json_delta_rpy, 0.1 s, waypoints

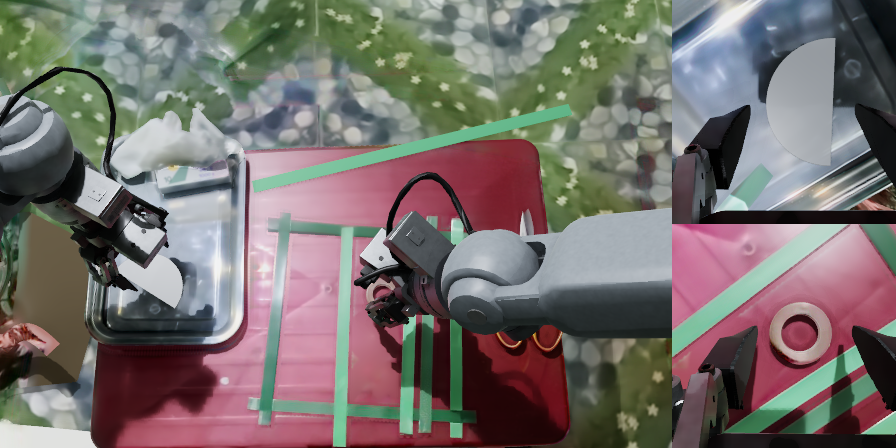R 377 -90 31, 24 28 -93, 76 -64 0, 63. L 413 220 39, -15 -23 -96, -85 53 0, 70. Camera 96 -20 1033, 35 -1 -94, -2 -100 0

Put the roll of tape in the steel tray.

{"right": {"position": {"x": -1.8, "y": -0.2, "z": -4.2}, "rotation": {"roll": -0.1, "pitch": 0.1, "yaw": 0.1}, "grip": 0.63}, "left": {"position": {"x": -0.1, "y": 0.2, "z": -5.0}, "rotation": {"roll": -0.1, "pitch": 0.1, "yaw": -0.2}, "grip": 0.71}}
